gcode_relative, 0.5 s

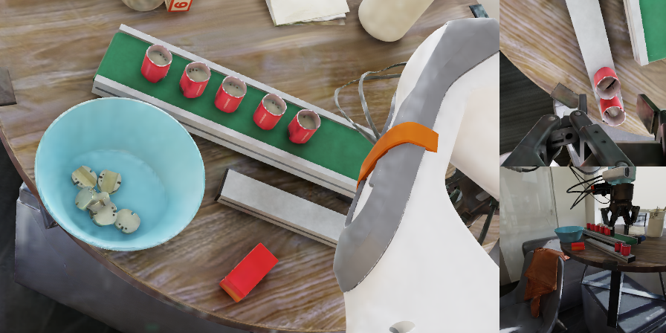R 516 -449 94, -4 -1 -100, 76 -65 -2, 55. Camera 298 0 711, 40 -34 -85, -14 -94 31

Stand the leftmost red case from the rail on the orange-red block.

G91 G1 X0.0 Y0.0 Z-4.9 A-0.2 B0.3 C0.2 S54.3
